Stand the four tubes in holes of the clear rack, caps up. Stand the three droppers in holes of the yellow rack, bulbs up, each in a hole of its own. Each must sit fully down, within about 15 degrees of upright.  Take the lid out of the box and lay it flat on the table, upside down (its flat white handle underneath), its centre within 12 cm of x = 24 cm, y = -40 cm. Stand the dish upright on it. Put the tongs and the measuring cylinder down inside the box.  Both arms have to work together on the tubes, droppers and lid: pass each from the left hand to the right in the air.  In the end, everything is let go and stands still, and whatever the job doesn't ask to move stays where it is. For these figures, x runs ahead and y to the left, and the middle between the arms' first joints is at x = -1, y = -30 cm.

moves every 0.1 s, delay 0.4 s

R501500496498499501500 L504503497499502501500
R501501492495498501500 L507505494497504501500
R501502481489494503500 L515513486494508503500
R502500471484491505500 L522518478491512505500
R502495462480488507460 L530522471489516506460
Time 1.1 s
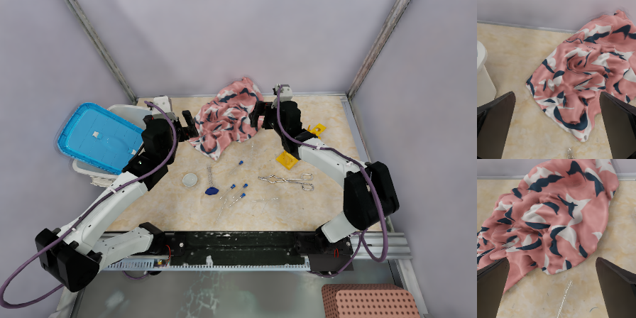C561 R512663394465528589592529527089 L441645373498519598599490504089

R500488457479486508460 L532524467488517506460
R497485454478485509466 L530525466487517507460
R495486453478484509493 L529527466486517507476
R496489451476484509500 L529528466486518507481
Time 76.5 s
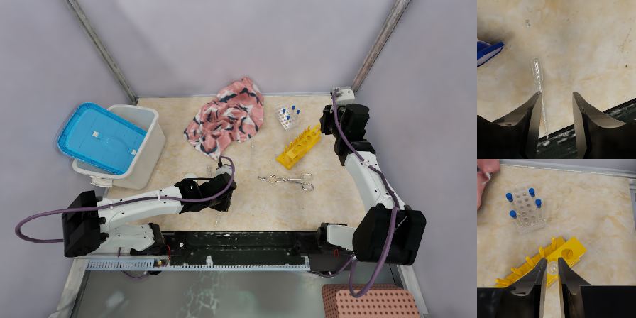C561 R570661385494537593600497508011 L477700317530586541592486463031

R499498501
R499498501
R499497501
R499497500
R499497500
R500497500
R500497500
R498501501 L498504497499500502500
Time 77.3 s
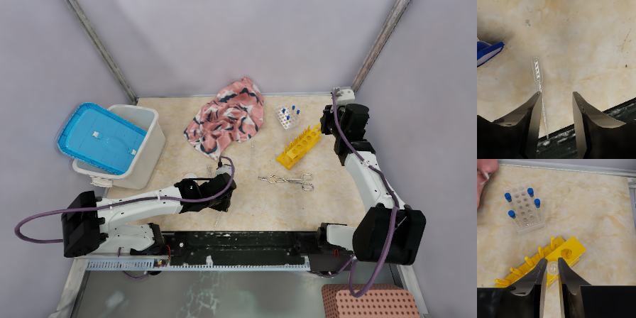C561 R571661385495537593600497507011 L477700317530586541592485463031

R496505503499499500491 L496508495498498503500
R496517506495499500491 L491517489495496506500
R497528509492499500491 L487526484494493509500
R498538513489499500491 L486527484494493510500
R498543513488499501491 L487525487495493509500
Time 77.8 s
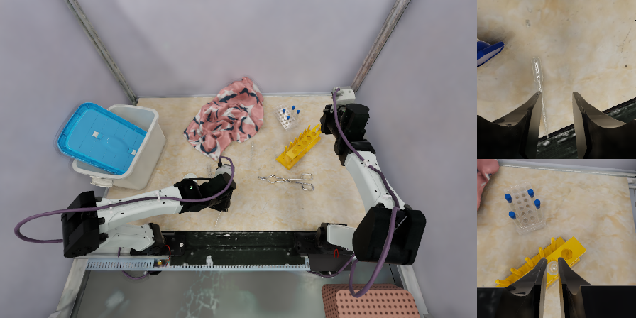C561 R571661385495537593600497507011 L477700316530586541592486463031

R498541513489499500491 L491516494497495506500
R497537512490499500491 L494509499499496504500
R497528509493499500491 L496506500500497503500
R497520508495499500491 L496506501500498504500
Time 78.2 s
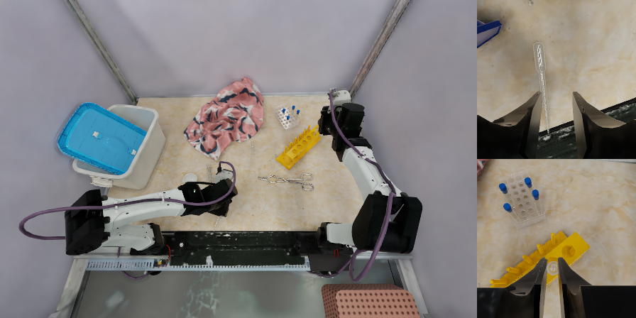C561 R571670388495544589600498507011 L474705312524590537594489466031

R497511505497499500491 L496506501500498504500
R497505504 L496506500500499504500
R497501502500499500517 L496507500500499504500
R497501501500499500517 L497507500499499504500
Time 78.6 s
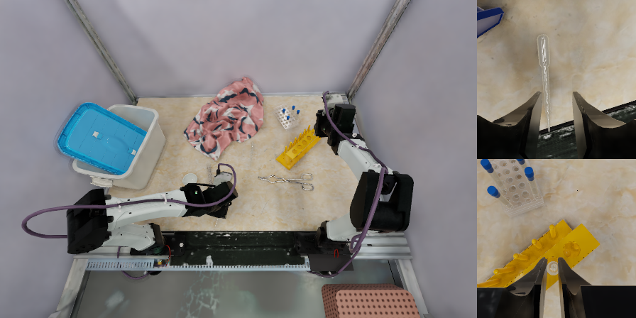C561 R571682391494555584600500507011 L473707311522591536595490469031

R497501500500499500515 L496511499498500505500
R497500500 L495515498497500507500
R499492494 L495515498497500507500
R502484487 L495513498498500506500
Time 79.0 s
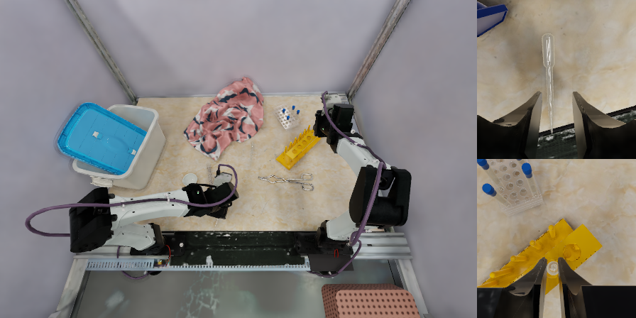C561 R571683392494556583600501507011 L472708311519592536595492470031

R498473479 L496509499498500504500
R494463471499498501500 L498506499499500503500
R485462472498497504500 L498506499499500503500
R480469475496496506500 L497507499499500503500
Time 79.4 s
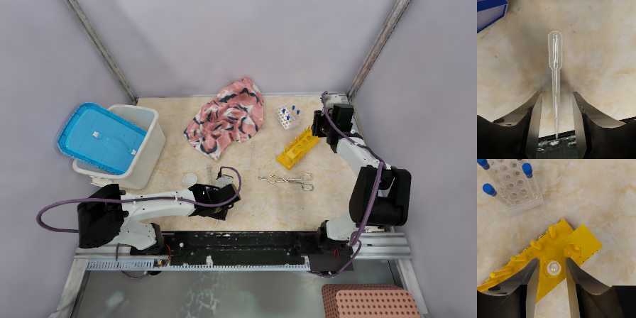C561 R571683392494556583600501507026 L470713310511594533596499471031

R472484478493494509518 L497507499499500503468
R467496477490493510518 L497507499499500503468
R466498477489493511513 L496507500499500504479
R466493477490493511500 L493507499499500504495
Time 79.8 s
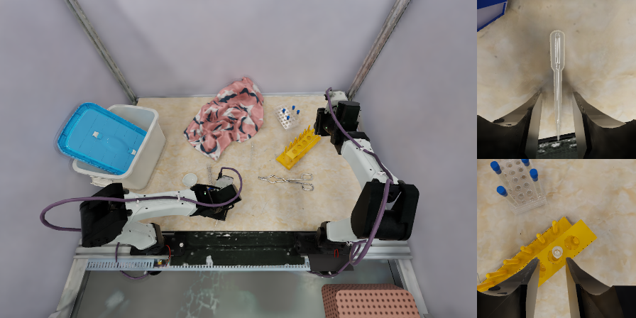C561 R570673387493554584600501507026 L470714310510594533596500470031

R467488479492493511500 L493502502500499503495
R467488479492493511500 L494498506500497501494
R466492478492493512500 L496487514503497496495
R465494477492493512500 L499476520505498492495
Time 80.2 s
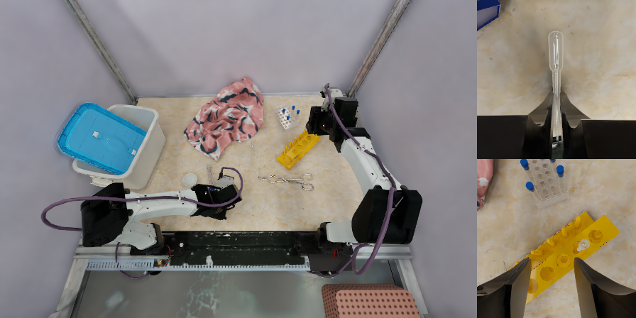C561 R562670384485558580599509512044 L471714310511594533596499471006

R467498478492494511500 L504463526509502488495
R468498478492494511500 L509453528511508485495
R475497482494495509500 L511458523511510487495
R474496482495495509500 L515460526511513487494
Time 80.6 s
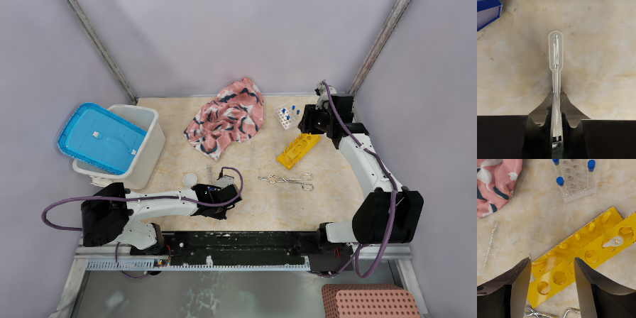C561 R554667382477560576597518516044 L471714310511594533596499471006

R473497482495495509500 L520459530512516486495
R477497483495495508500 L522463527510514486495
R475498482494494509500 L528461534512515483494
R474499482494494509500 L533461539513517482494
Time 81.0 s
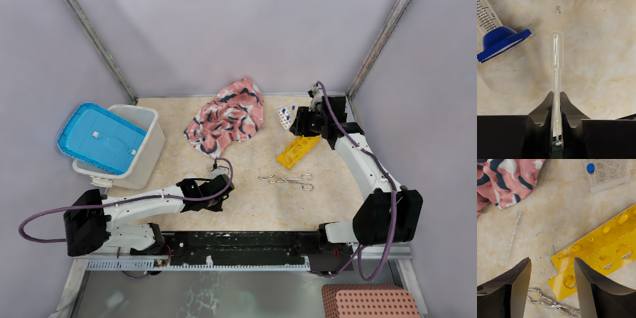C561 R546668379468562571594527519044 L470706317519590539595492470006

R469500480493494510500 L535462547515518481494
R465502479493493511500 L537460553516519480494
R466503479492493511500 L540461553517520480494
R467504480492493511500 L541461552517521480494
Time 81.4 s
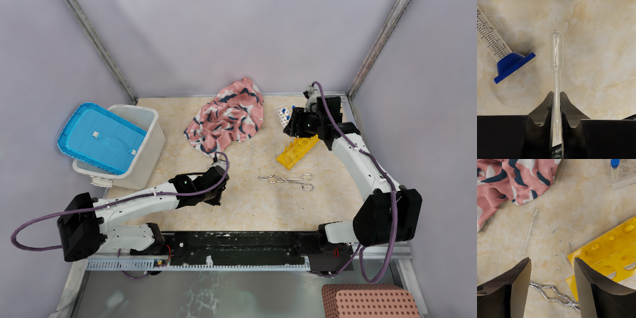C561 R539668377461562568591535521044 L471701323529586542591489460006

R467506481492493511500 L540459552518522479494
R466507481492493511500 L540456553519522479494
R466509482491493511500 L540454554520522478494
R467512482490493511500 L540453554521522479494
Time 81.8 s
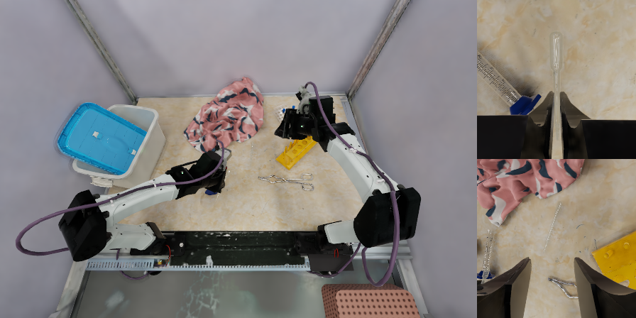C561 R530667374453561564587543524044 L475697334540580545586484451006

R468515482490493511500 L539453553521522479494
R468515481490493511500 L537452552522522479494
R467516486491494509500 L536451550522521479494
R467516493492494508500 L533451547522521480494
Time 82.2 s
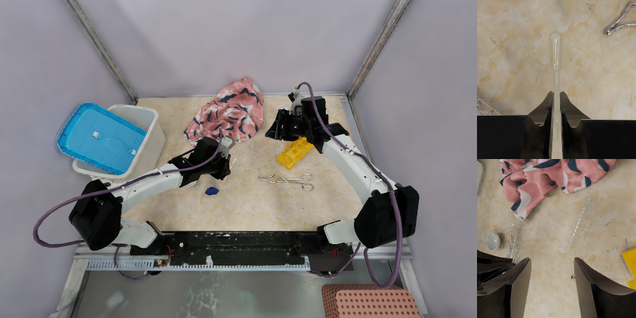C561 R520665370443558558581553527044 L482694349556569545575479438006

R471518504494496506500 L529453537520518482494
R476517511495497504500 L523456527517515485494
R481511515498498503500 L518460518515512488494
R485502512500498503500 L515463513513510490494
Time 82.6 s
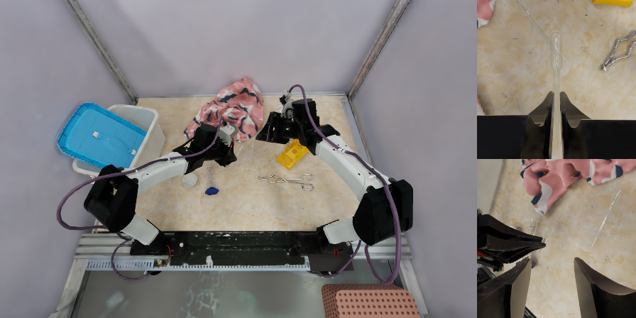C561 R511667368435556552574561527044 L488691362570558542564477427006

R487497511502498503500 L512466512512508491494
R489497508501498502500 L510468511511506492494
R489500508 L509469511510506492494
R490502506 L508470511510505493494
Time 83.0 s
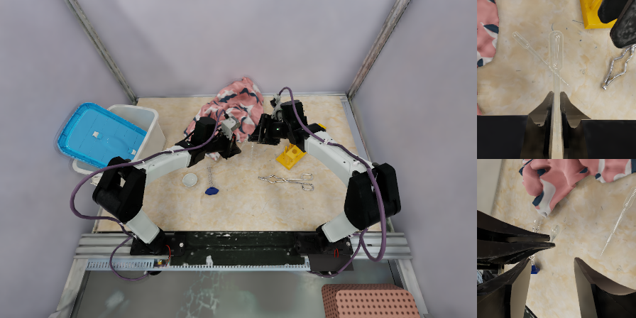C561 R504673371433557547572565524044 L492688368578549539555477420006

R491504505 L508470511510505493494
R492503504 L507473510509504494494
R494502503 L506480506507503495494
R495501502 L503489502504502497494
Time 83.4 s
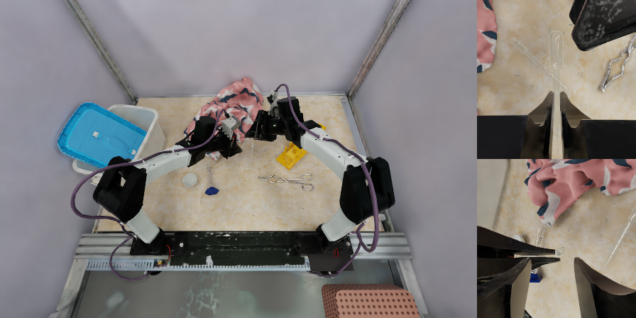C561 R501673375432555548571566525044 L493687368579547538553477418006

R495501502 L501496500
R496501501
R496501500
R498502499 L498501499
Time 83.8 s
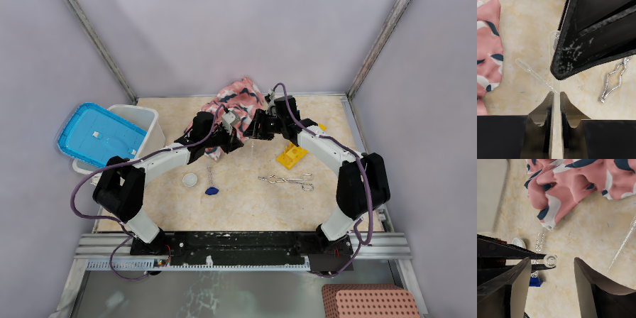C561 R500674377432556548571566525044 L495681371583540539549481415006

R498501498 L498501499
R498501498 L498501499
R498501498 L498501499
R498501498 L498501499
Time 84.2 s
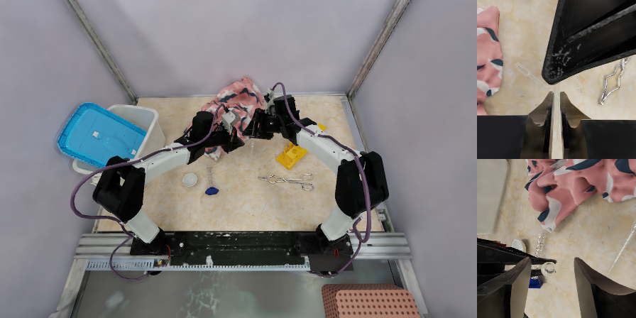C561 R499674378432555548571566525044 L496680371584538538548481414006

R498501499 L498501499
L498501499
L499501499
L499501499
L499501499
L499501499
R500499499501500500460 L499501499
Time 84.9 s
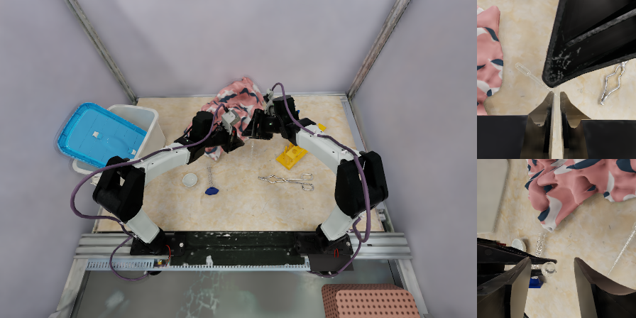C561 R499674377432556547571566525044 L496680371584538539548481414006

R500499499501500500460 L499502499
R500499499500500500469 L499503499
R503502501500501499491 L499502499
R503502501500501499491 L500502499
R503502500500501499491 L500502499
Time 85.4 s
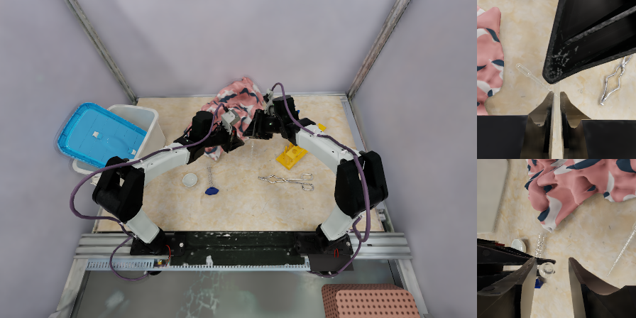C561 R498674377431555547570566526021 L495679371584538539548482414006

R503502500 L498502499499500501519
R503502500 L498502498499500501519
R506501501 L491499495499500501517
R508501501500502499491 L485495493499499501500
R516498500504503496491 L488495494496495503500
R524495498507505494491 L494497496494492505500
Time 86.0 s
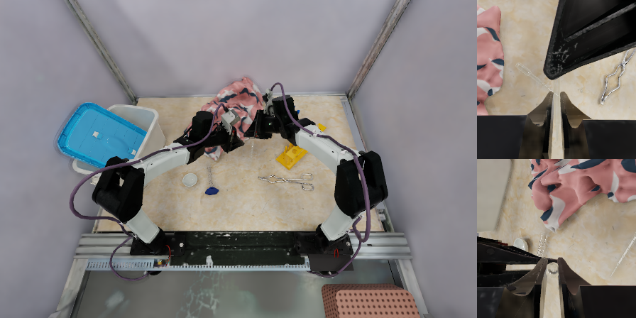C561 R498674377430555547570566526010 L495679371584539539548481414014

R537491495511507491491 L504505501490487509500
R545486492514509488491 L511512507486483511500
R550482493516510487491 L519510511485481512508
R551484494516511485491 L520515515484479512508
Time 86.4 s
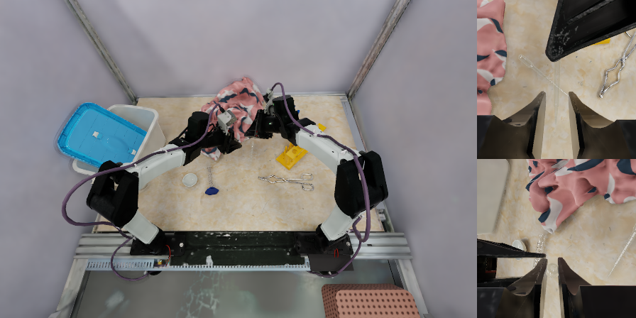C561 R499674378432555548571565526010 L491678370582541541552481416023

R552490493515511484491 L516525514482477514506
R553495493514511484491 L513529512481476515500
R553496492513511483491 L513527511481476515500
R553494493514511483491 L514524510482476515500
